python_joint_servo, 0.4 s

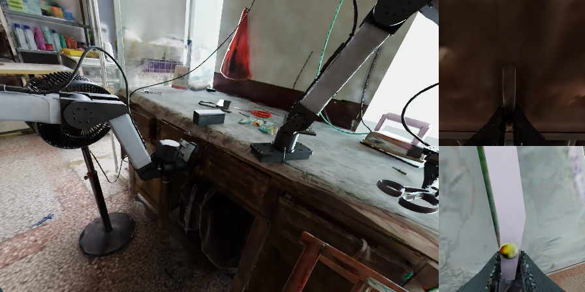R joints -139 110 76 -56 0 -51, -259 -628 297, 1 0 -100, -100 -3 -1, 20. L joints -70 188 118 57 -11 -2, 255 -204 74, 50 -83 -24, -86 -52 0, 9. Camera -391 -21 498, 82 -35 -44, -32 -94 15
right.servo_j([-2.427, 1.921, 1.324, -0.979, -0.006, -0.897])
right.gripper.move(0.020)
left.servo_j([-1.220, 3.283, 2.059, 0.988, -0.196, -0.040])
left.gripper.move(0.009)

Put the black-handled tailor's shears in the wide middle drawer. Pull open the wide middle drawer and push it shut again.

right.servo_j([-2.303, 1.723, 1.211, -1.071, -0.002, -0.916])
right.gripper.move(0.000)
left.servo_j([-1.236, 3.182, 1.753, 1.185, -0.213, -0.038])
left.gripper.move(0.000)
